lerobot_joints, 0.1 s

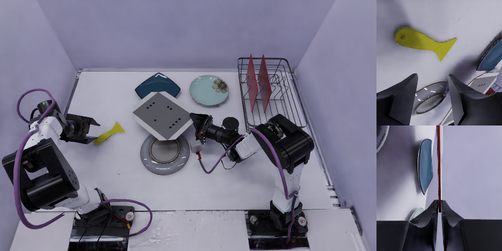R joints 32 115 38 69 -33 -94, 371 5 104, 41 91 -12, 6 10 99, 3. L joints 30 85 53 -35 18 -53, 302 394 90, 48 -8 -87, 86 -15 49, 44. Camera -129 14 855, 52 1 -85, 3 -100 1
{"right_j1.pos": 31.7, "right_j2.pos": 115.1, "right_j3.pos": 38.0, "right_j4.pos": 69.2, "right_j5.pos": -33.2, "right_j6.pos": -93.6, "right_grip.pos": 3, "left_j1.pos": 30.1, "left_j2.pos": 84.7, "left_j3.pos": 52.8, "left_j4.pos": -34.8, "left_j5.pos": 18.5, "left_j6.pos": -53.4, "left_grip.pos": 49}

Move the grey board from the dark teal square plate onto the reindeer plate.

{"right_j1.pos": 31.1, "right_j2.pos": 108.0, "right_j3.pos": 30.6, "right_j4.pos": 66.7, "right_j5.pos": -42.6, "right_j6.pos": -97.5, "right_grip.pos": 0, "left_j1.pos": 30.1, "left_j2.pos": 84.7, "left_j3.pos": 52.8, "left_j4.pos": -34.8, "left_j5.pos": 18.5, "left_j6.pos": -53.4, "left_grip.pos": 50}
